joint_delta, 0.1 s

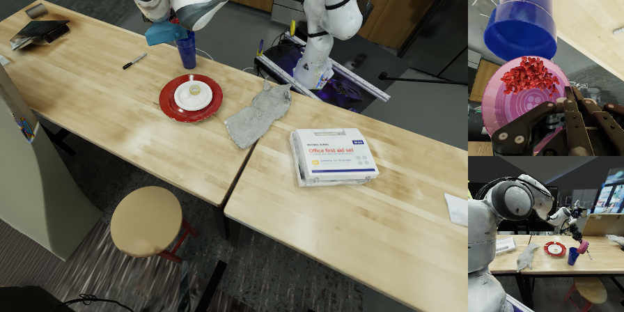R joints -9 18 -16 -97 -43 104 108, 502 -403 207, -37 -64 -67, 88 -47 -4, 4. Camera 875 428 724, -32 -36 -88, -75 66 1

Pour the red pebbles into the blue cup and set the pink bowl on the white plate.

R522499497479450491549496
